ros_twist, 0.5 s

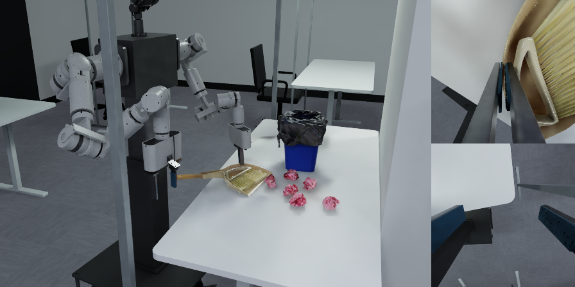R 414 -433 226, 1 -1 -100, -3 -100 1, 94. L 370 255 63, 8 3 -100, 80 -60 5, 2. Base. Camera 1165 -1457 846, -45 82 -34, 88 48 0

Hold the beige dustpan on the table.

right_twist: {linear: {x: 0.000, y: 0.000, z: 0.000}, angular: {x: 0.00, y: 0.00, z: 0.00}}
right_gripper: {position: 0.094}
left_twist: {linear: {x: -0.010, y: -0.008, z: -0.003}, angular: {x: 0.02, y: 0.02, z: 0.11}}
left_gripper: {position: 0.000}
cmd_vel: {linear: {x: 0.000, y: 0.000}, angular: {z: 0.000}}
